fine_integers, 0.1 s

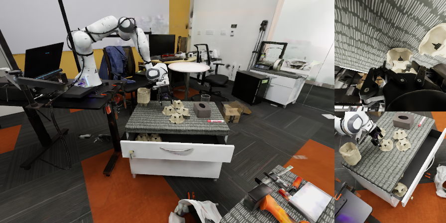R 620 44 57, 18 -33 -93, 83 55 -3, 88. Camera 817 -1062 598, -15 87 -47, 99 17 0
61955,4354,5689,13199,24722,-2931,8820

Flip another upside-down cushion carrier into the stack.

63111,4052,3905,13224,24378,-2828,8820
